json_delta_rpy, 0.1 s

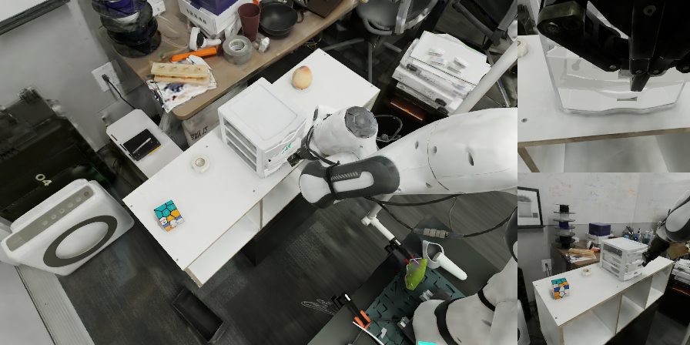R 577 -10 102, 39 0 -92, -2 -100 0, 0. Camera 274 392 959, 35 -29 -89, -64 -77 0

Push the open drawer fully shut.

{"arm": {"position": {"x": 2.2, "y": 0.3, "z": 0.0}}}
